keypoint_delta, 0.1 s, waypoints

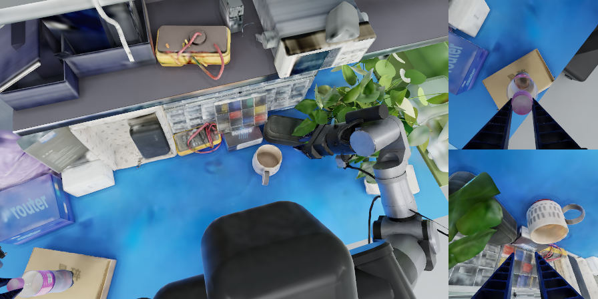R 244 854 383, -39 88 27, -58 -1 -82, 32. L -479 721 -31, 21 94 27, 79 0 -61, 29. Camera 1021, 0 92 39, 100 0 0

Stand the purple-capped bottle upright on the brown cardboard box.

R500500499502500506497500498 L497507499496500503504500497
